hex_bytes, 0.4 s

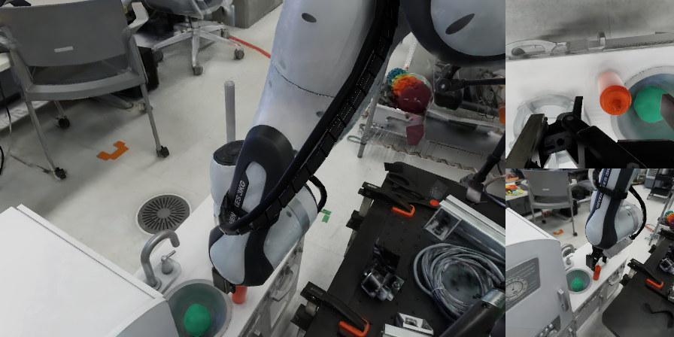R -21 696 411, 2 100 -2, -58 -1 -82, 76. Camera 808, 0 68 73, 100 0 0

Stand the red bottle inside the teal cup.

7FE80087C7FD7FA7F4471
